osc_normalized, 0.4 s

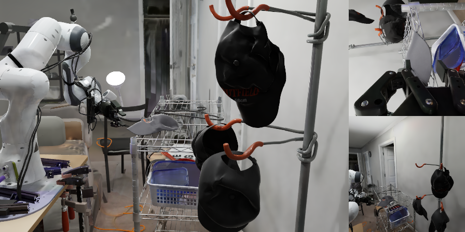R 281 432 30, 69 -70 -19, -8 19 -98, 48. Camera 575 -1095 417, -3 97 -23, 100 4 0

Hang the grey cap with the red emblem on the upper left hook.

[0.093, -0.106, -0.123, -0.223, -0.105, 0.044, -0.09]
